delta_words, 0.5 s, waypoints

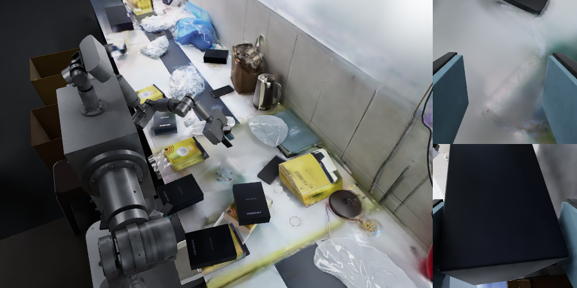R -204 1041 578, 40 17 90, -7 99 -15, 52. L 57 953 893, 60 78 -15, -23 -1 -97, 40. Camera 1106, 0 74 68, 100 1 0

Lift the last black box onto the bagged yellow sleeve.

R right 8 up 51 away 9 ccw 3 close 10 L left 1 down 2 away 3 tipaway 0
